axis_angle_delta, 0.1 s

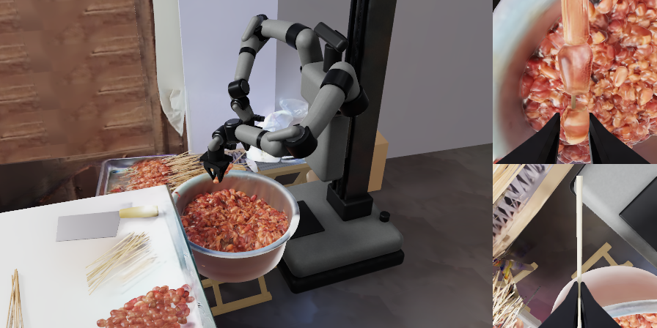R 227 -171 458, -1 0 -100, -66 75 1, 2. L 395 -24 455, 0 1 -100, -66 75 1, 24. Camera 825 1505 1601, -28 -78 -56, -94 33 0

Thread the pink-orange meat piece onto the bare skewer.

right position: 0.0 0.0 0.0; gripper: 0.0
left position: -0.8 -0.7 0.1; rotation: -0.40 0.74 -0.54 0.7; gripper: 2.1
